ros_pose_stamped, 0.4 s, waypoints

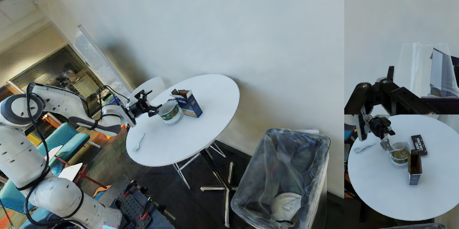R 577 -56 192, 46 -87 16, -13 -24 -96, 81. Camera 239 -762 519, 39 77 -50, 60 -63 -50
pose: {position: {x: 0.5770, y: -0.0556, z: 0.1918}, orientation: {x: -0.228, y: 0.607, z: -0.755, w: 0.098}}
gripper: {position: 0.0814}

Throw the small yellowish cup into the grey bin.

pose: {position: {x: 0.5823, y: -0.0531, z: 0.1864}, orientation: {x: -0.247, y: 0.606, z: -0.752, w: 0.080}}
gripper: {position: 0.0816}
